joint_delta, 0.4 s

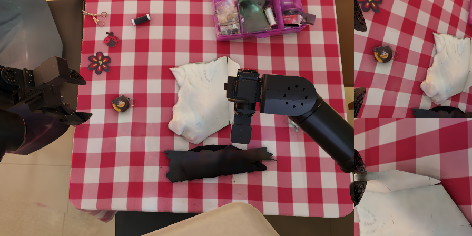R joints -39 -36 48 -99 64 -39 85, 482 -182 82, 36 -12 -92, 16 98 -7, 9. L joints -21 52 -19 -113 -4 44 -81, 441 230 165, 10 -53 -85, -98 -18 0, 82. Camera 189 16 995, 22 -1 -98, -7 -100 0

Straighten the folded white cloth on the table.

R441611556505513502614491 L500500500500500500500501
